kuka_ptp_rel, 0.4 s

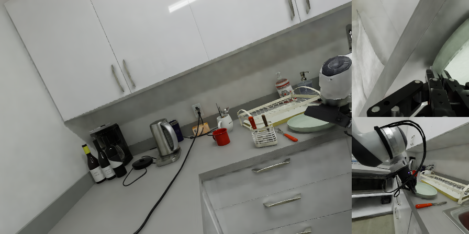R joints -12 21 -15 -125 -73 158 156, 543 -304 24, 19 -57 -80, 88 -27 40, 4. Camera 393 634 414, 78 -61 -15, -62 -69 -37

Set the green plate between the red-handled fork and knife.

PTP_REL {A1 0.09, A2 -0.02, A3 -0.05, A4 0.04, A5 0.03, A6 -0.04, A7 0.03}
GRIP(2.4)
